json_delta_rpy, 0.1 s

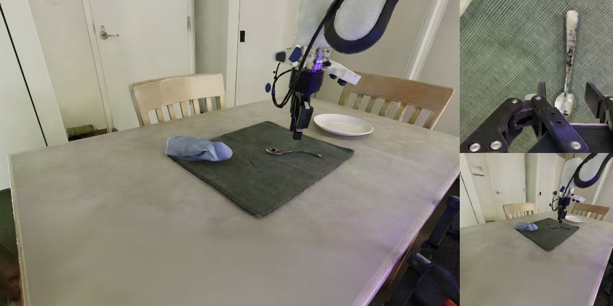R 543 -32 70, 3 -3 -100, -73 68 -5, 47. Camera 190 508 322, 67 -58 -47, -64 -77 4

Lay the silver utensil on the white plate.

{"arm": {"position": {"x": 0.3, "y": 0.0, "z": 0.5}, "rotation": {"roll": -0.1, "pitch": -0.2, "yaw": 0.0}}}
